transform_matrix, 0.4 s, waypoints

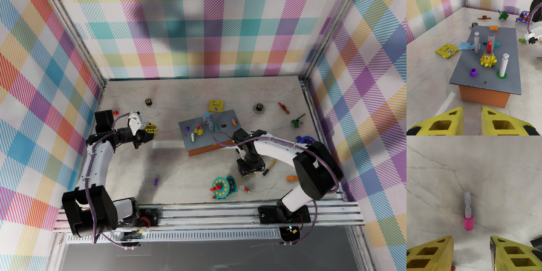R 175 -179 28, -12 -4 -99, 29 -96 1, 31. L 295 208 211, 43 -83 -37, -89 -45 -3, 14. Camera -162 21 959, 49 -1 -87, -2 -100 -1
right matrix: 0.950 0.288 -0.119 0.175 0.285 -0.958 -0.043 -0.179 -0.126 0.007 -0.992 0.028; gripper: 0.031
left matrix: 0.143 -0.894 0.425 0.295 -0.343 -0.448 -0.826 0.208 0.929 -0.027 -0.370 0.211; gripper: 0.014

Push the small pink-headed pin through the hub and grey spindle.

right matrix: 0.950 0.290 -0.112 0.180 0.289 -0.957 -0.023 -0.175 -0.114 -0.010 -0.993 0.012; gripper: 0.023
left matrix: 0.142 -0.894 0.425 0.295 -0.343 -0.447 -0.826 0.208 0.928 -0.029 -0.370 0.211; gripper: 0.013
